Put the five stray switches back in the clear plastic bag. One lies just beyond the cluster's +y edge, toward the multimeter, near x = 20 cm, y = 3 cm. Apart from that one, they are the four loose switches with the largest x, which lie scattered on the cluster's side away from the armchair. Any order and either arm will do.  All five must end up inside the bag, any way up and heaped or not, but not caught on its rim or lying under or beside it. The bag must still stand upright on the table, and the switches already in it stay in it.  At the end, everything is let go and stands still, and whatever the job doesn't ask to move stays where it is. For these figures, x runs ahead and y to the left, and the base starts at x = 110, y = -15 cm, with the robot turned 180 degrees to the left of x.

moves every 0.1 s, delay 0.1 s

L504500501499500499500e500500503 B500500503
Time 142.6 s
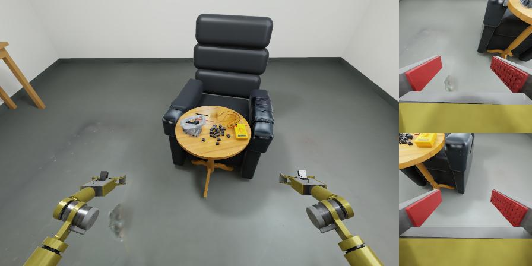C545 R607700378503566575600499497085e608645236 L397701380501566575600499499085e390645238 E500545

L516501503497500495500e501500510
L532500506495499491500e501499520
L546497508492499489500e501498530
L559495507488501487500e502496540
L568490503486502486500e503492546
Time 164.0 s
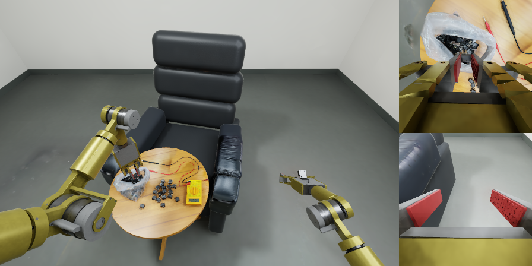C544 R607698379503566575600499497084e608644237 L424689373500600499577500564019e417612299 E500545

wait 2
L500503502
L501506505501501500500
L500510503
L500512500e485504501
L500511500e482504502
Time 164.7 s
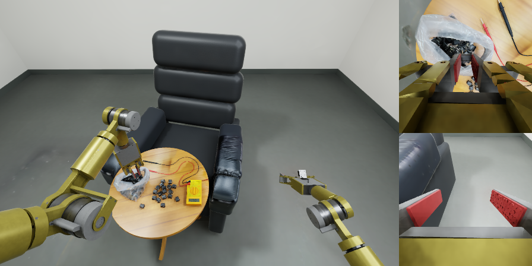C544 R607698379503566575600499497084e608644237 L425691375501600501577499564019e416612300 E500545

L496511500
L498509500
L500507500
L500507500e488501502
L500504499500499500514e488501502
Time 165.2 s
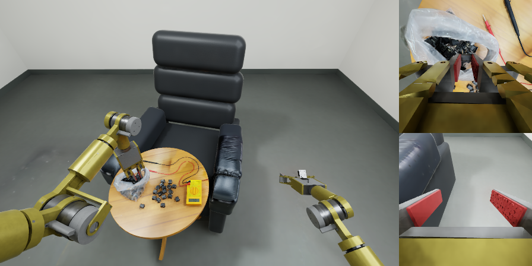C544 R607698379503566575600499497084e608644237 L425696375501600501577499563019e412613300 E500545

L497502499500500501507
hold
hold
hold
hold
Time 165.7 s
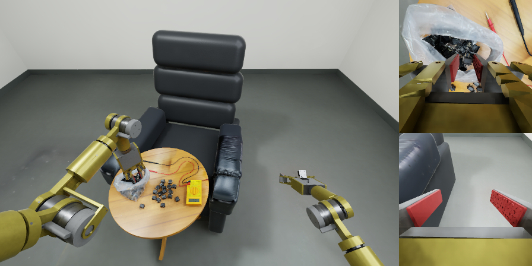C544 R607698379503566575600499497084e608644237 L425698374500600500577500564027e409614301 E500545

L500494500
L500487500
L500485501
L500489501e490497504
L500491500500500500508e487497504
L498491500500500501508
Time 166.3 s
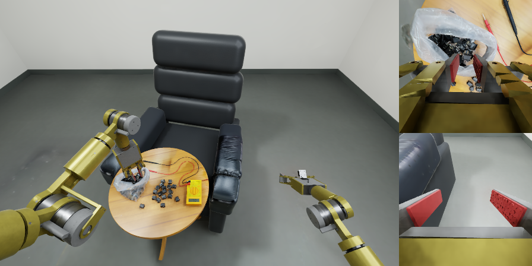C544 R607698379503566575600499497084e608644237 L425693374500600500577500564027e408613301 E500545

L500495501500500500507
hold
hold
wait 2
L503500498500502500500e499502499
L512499494501508501500e498506496
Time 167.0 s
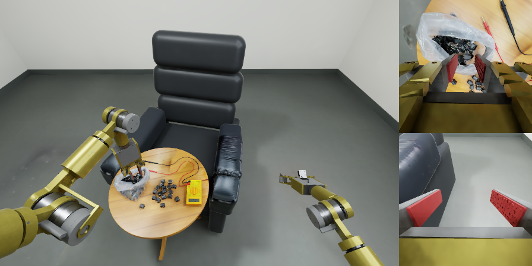C544 R607698379503566575600499497084e608644237 L425691374500600500577500563033e406613302 E500545

L526499486502515502500e497511493
L539502475502521501500e497515489
L548505462501525501500e497516487
L551508450499527501500e498516487
L547509445498526500500e499514487
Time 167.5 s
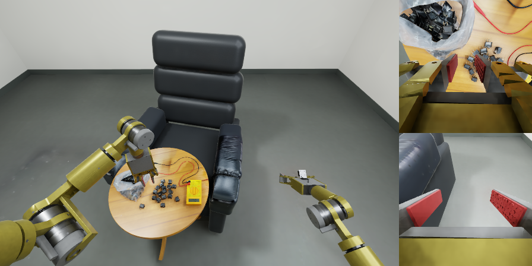C544 R607698379503566575600499497084e608644237 L443691362499600503594500533033e405618298 E500545

L537508450497521499500e499512489
L523505466498513499500e500507493
L509502487499505500500e500503497
L501501498
hold
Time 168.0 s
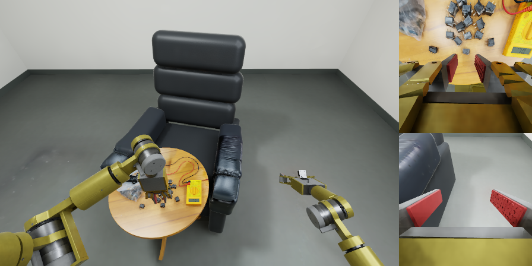C544 R607698379503566575600499497084e608644237 L457693345500600500600500508033e404623293 E500545

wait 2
L500506501
L500512502
L499513502
L499514502
L500514502
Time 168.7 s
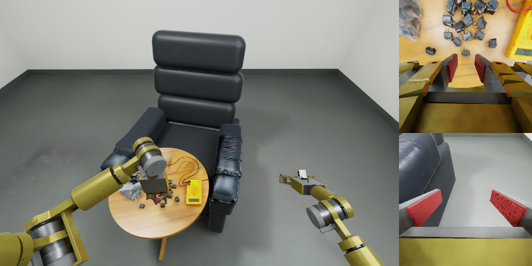C544 R607698379503566575600499497084e608644237 L457697345500600500600500508033e404623293 E500545

L500514501
L499510501e495499501
L499509500e495499501
L499511500
L500510500
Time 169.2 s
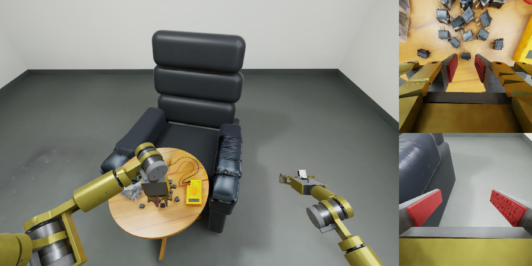C544 R607698379503566575600499497084e608644237 L457703346500600500600500507033e404623293 E500545

L499509500
L500506500
L500503500
L500501500500500499495
L500500500500500499495
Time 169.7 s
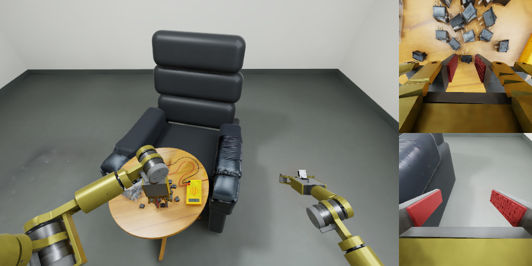C544 R607698379503566575600499497084e608644237 L457707346500600500600500508033e404624293 E500545

L500500500500500500495
L500500500500500500492
L500500500500500500492
L500500500500500500492
L500500500500500500492
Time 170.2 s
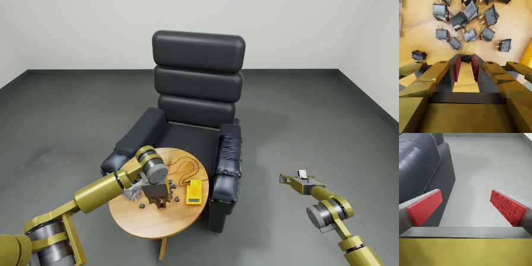C544 R607698379503566575600499497084e608644237 L456708346500600500600500508020e403624292 E500545

L500500500500500500495
L500500500500500500495
L500496500500500500506
L500492500
L500489500
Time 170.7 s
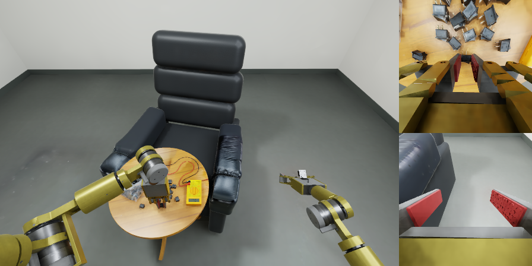C544 R607698379503566575600499497084e608644237 L456707346500600500600500508019e403624292 E500545

L500487500
L500486500
L500486500
L500485501
L500485501
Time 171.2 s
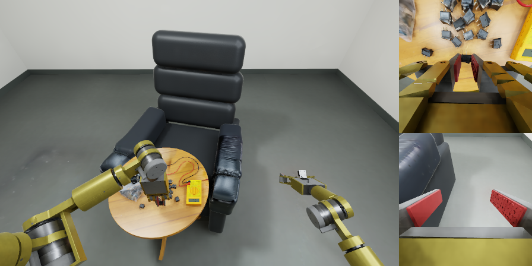C544 R607698379503566575600499497084e608644237 L456700345500600499600500507019e403623293 E500545

L500486500
L501488500
L501494500
L500498501
hold
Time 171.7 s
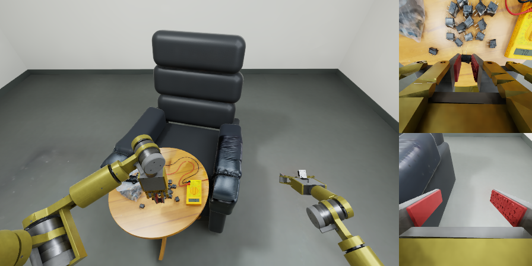C544 R607698379503566575600499497084e608644237 L456695345500600500600500508019e403622295 E500545

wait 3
L497499506501499500500e501499501
L490494522503496500500e503496503
L480489540504494500500e506492506
L471485553505492500500e510488509
L463484556505490501500e512486511
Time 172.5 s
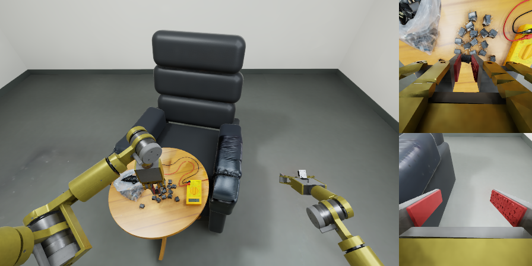C544 R607698379503566575600499497084e608644237 L452692354500600503599500512019e404621296 E500545

L458485551503489501500e514484511
L458489540501490500500e515483511
L463495527499493499500e515483509
L470501514497495499500e516483508
L479504505495497499500e515484507
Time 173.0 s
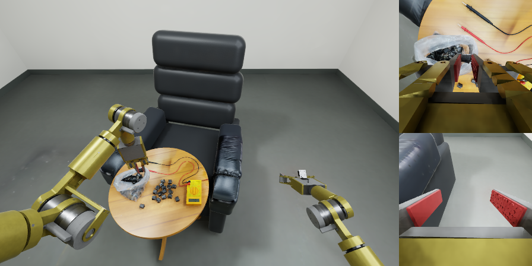C544 R607698379503566575600499497084e608644237 L430686378498600507596500528019e411613301 E500545

L489506498495499498500e513485506
L496505495496500498500e511490503
L499504496e507494502
Le502497501
hold
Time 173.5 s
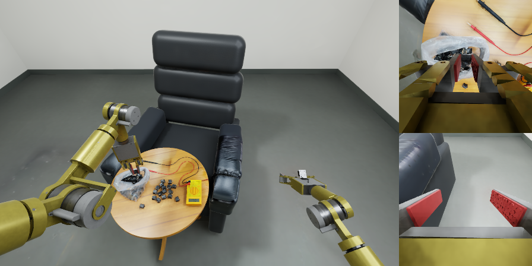C544 R607698379503566575600499497084e608644237 L424689378500600500595500530019e417607303 E500545

hold
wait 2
L499505500
L499511500
L499512499
L499510499e487501503
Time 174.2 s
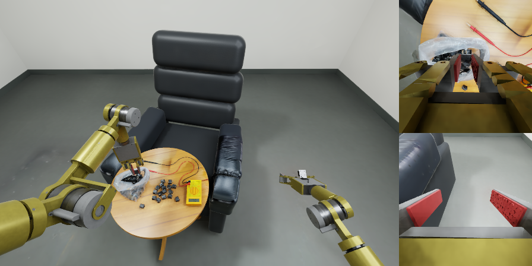C544 R607698379503566575600499497084e608644237 L424691379500600501595500530019e417607303 E500545

L499508500e485501504
L496508500
L499507500
L500504499e492498503
L500501500499500500514e492497504
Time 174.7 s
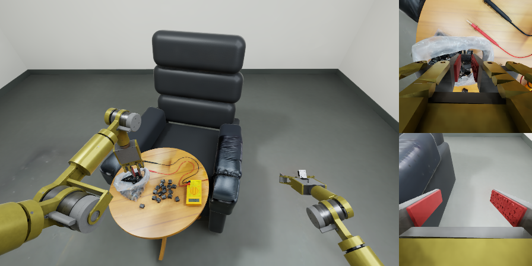C544 R607698379503566575600499497084e608644237 L424695379500600501595500530019e413609303 E500545

L498500500499500500507
hold
hold
hold
hold
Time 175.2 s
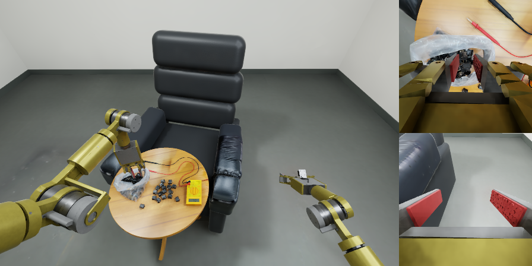C544 R607698379503566575600499497084e608644237 L424696378500600500595500530027e411608304 E500545

L500494500
L500488500
L500489500
L500489501500500500508
L500487501500500500508e490499503
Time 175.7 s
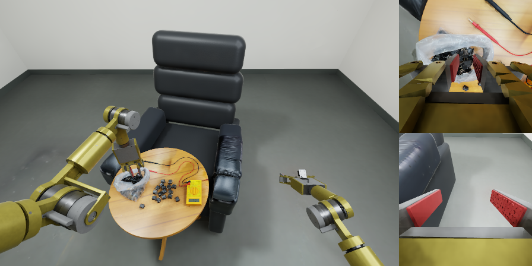C544 R607698379503566575600499497084e608644237 L423693378500600499595500530027e411608304 E500545

L500492501500500500507e489500502
L497499500
L500500500
hold
hold
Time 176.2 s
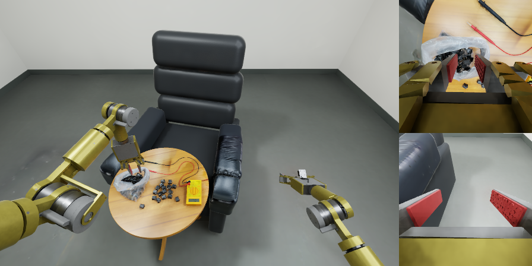C544 R607698379503566575600499497084e608644237 L423689379500600499595500530033e409607305 E500545

L501501499500502500500e500502499
L506501498500507500500e501503498
L512501497501513501500e503503498
L518502495501519501500e505504497
L524503493500524500500e507504497
L528503491500528500500e507503497
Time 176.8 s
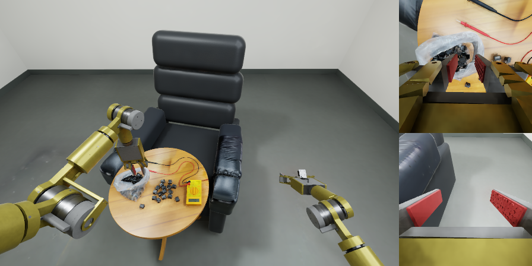C544 R607698379503566575600499497084e608644237 L429690377499600500600501508033e410609304 E500545

L532503488500532501500e508505496
L535504485500534501500e509505496
L537504483500536500500e510506495
L538504481500537500500e510506495
L538504479499536500500e510505495
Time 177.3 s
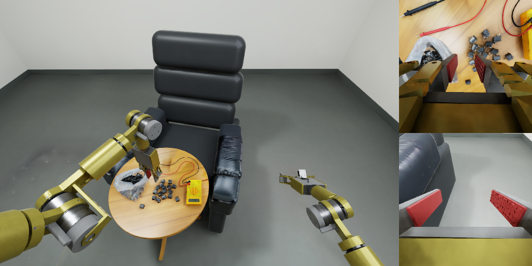C544 R607698379503566575600499497084e608644237 L447691370499600501585502447033e414611302 E500545

L537504478499535500500e510504495
L535504478500533500500e509505495
L532503478500530500500e508505494
L528503480499526500500e508504495
L522502483499522499500e507503496
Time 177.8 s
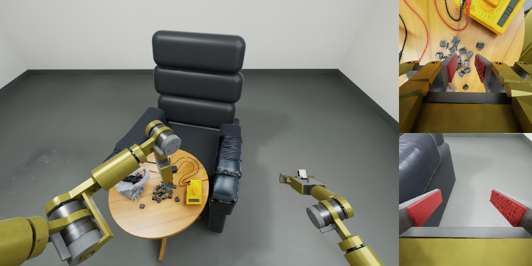C544 R607698379503566575600499497084e608644237 L465693359499600501539501408033e419613299 E500545

L516501487500516499500e504503497
L510501492500509500500e502502498
L504501496500504500500e502500500
hold
hold
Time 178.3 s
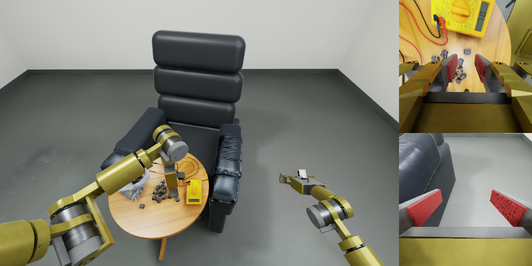C544 R607698379503566575600499497084e608644237 L471693354500600500520500402033e421614298 E500545

hold
hold
L501506500
L502512500
L503514499
L503515499e493494508
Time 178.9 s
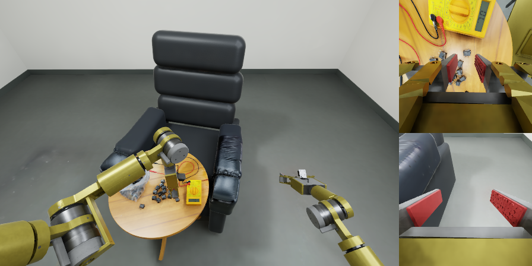C544 R607698379503566575600499497084e608644237 L471695354501600500520500402033e421614298 E500545

L502515499e492493510
L498514502
L501512500
L500512499
L500512499
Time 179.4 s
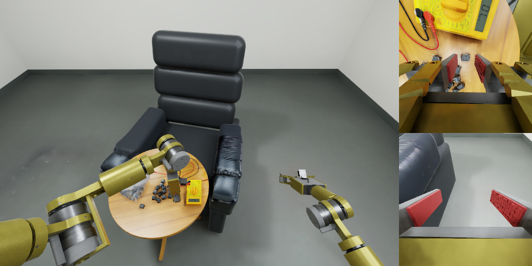C544 R607698379503566575600499497084e608644237 L473703353500600500520500402033e419613300 E500545

L500511500e500496504
L500509500e500496504
L498506501
L500504500
L500502500500499500495
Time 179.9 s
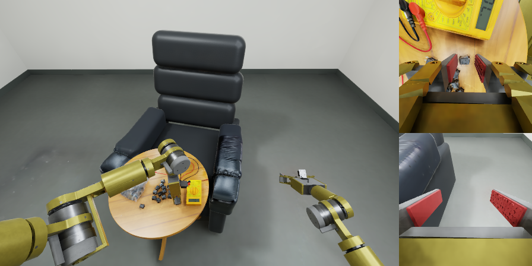C544 R607698379503566575600499497084e608644237 L473707353501600500520500402033e419613300 E500545

L500501500500499500495
L500500500500500500495
L500500500500500500492
L500500500500500500492
L500500500500500500492
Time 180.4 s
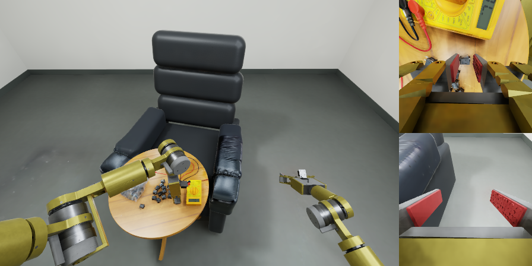C544 R607698379503566575600499497084e608644237 L473708353500600500520500402026e419613300 E500545

L500501500500500500492
L500501499500500500495
L500500500500500500495
L500496500500500500506
L500492500
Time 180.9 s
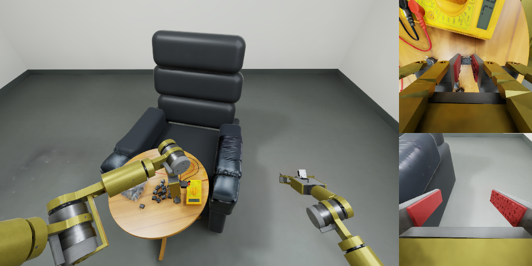C544 R607698379503566575600499497084e608644237 L473708353500600500520500402020e419613300 E500545

L500489500
L500487500
L500487500
L500487500
L501486501
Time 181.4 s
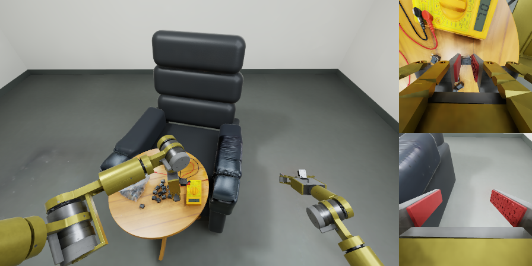C544 R607698379503566575600499497084e608644237 L473702353500600500520500402020e418612301 E500545

L501490501
L500496500
hold
Le499497503
Le499497503
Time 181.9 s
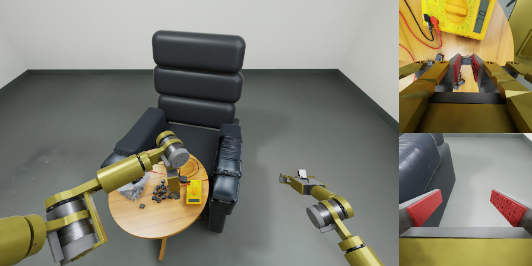C544 R607698379503566575600499497084e608644237 L473698353500600500520500402020e418612301 E500545

hold
hold
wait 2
L499499503500499500500e501498501
L495495510501495500500e501499501
L489490520502489499500e500500500
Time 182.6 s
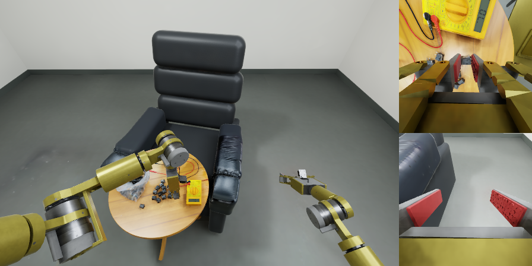C544 R607698379503566575600499497084e608644237 L472697354500600500522500402020e417611302 E500545

L482487528503484498500e498501500
L474484532503480498500e498501499
L466484533503477498500e498501498
L459485531502474497500e498502498
L453488526501473498500e499502497
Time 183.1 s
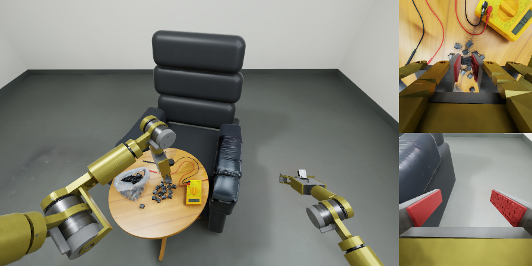C544 R607698379503566575600499497084e608644237 L458690370502600505554504416020e416611301 E500545

L449491520500472498500e500502497
L448496512499471499500e500502497
L449500504498472499500e501502497
L453502497497475499500e502502496
L459504492496478499500e502501497
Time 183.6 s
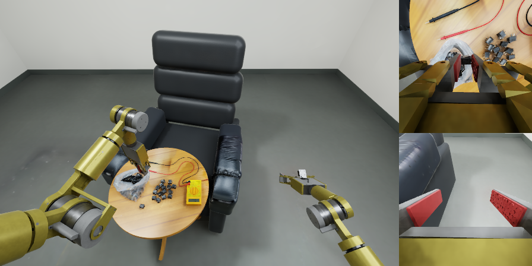C544 R607698379503566575600499497084e608644237 L431688377500600505589502454020e416613300 E500545

L467505490496482500500e502501498
L476505490497486500500e501501498
L487503494498492500500e501502498
L496502498e500501499
hold
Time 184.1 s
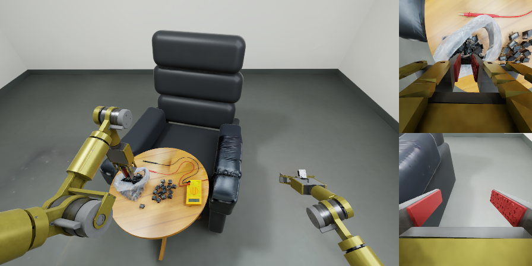C544 R607698379503566575600499497084e608644237 L418689373500600500598500478020e417613299 E500545

hold
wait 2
L500506499
L500511499
L500512499
L500511499e484509497
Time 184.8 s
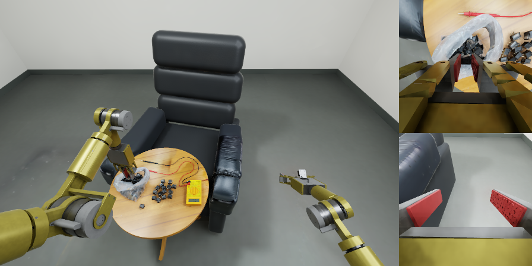C544 R607698379503566575600499497084e608644237 L418691373500600500598500478020e417613298 E500545

L500510499e481510497
L497508498501500500500
L499506499
L500507500
L500504500e487502502
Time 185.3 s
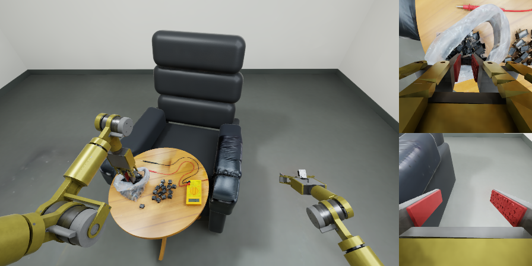C544 R607698379503566575600499497084e608644237 L418696372500600501598500479020e412616297 E500545

L500502500500500500514e487502502
L497502500500501501507
hold
hold
hold
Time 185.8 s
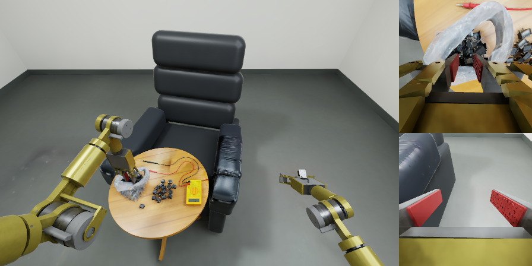C544 R607698379503566575600499497084e608644237 L418697372500600500598500479027e409617297 E500545

hold
L500494500
L500488500
L500486500
L500492500e489499504
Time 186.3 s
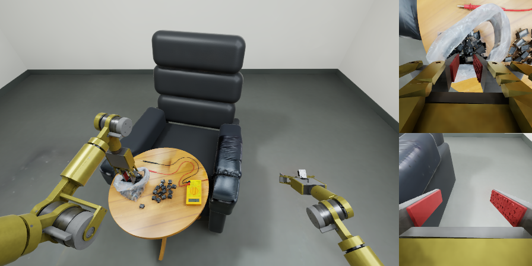C544 R607698379503566575600499497084e608644237 L417694372500600500598500479027e408617298 E500545

L501494501500500500504e486499504
L498493500
L499495500
hold
hold
